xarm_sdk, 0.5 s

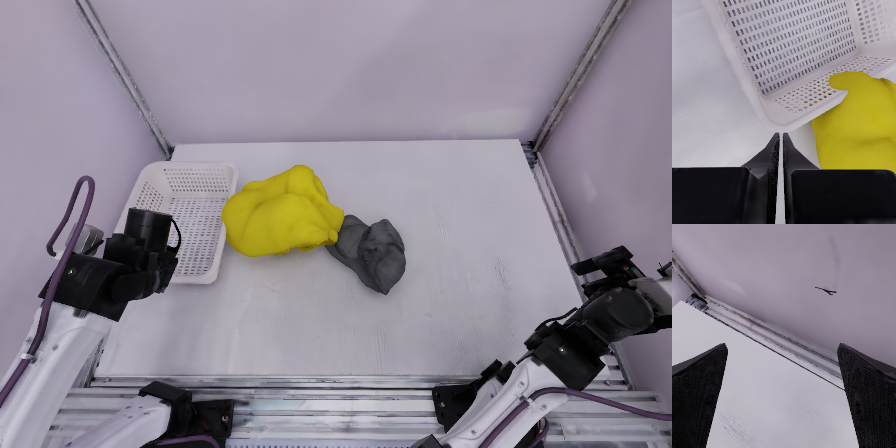R 157 -526 237, 55 -83 -4, -81 -53 -25, 88. L 245 302 225, 59 42 -69, 80 -42 42, 0. Camera -90 -21 829, 55 -1 -83, -5 -100 -3
right.set_servo_cartesian([156.7, -525.8, 237.2, -99.5, -75.3, -137.2])
right.set_gripper_position(850)
left.set_servo_cartesian([245.2, 301.8, 225.3, 148.6, -35.7, 81.8])
left.set_gripper_position(0)

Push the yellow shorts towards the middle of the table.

left.set_servo_cartesian([264.9, 231.6, 182.9, 160.8, -29.9, 47.8])
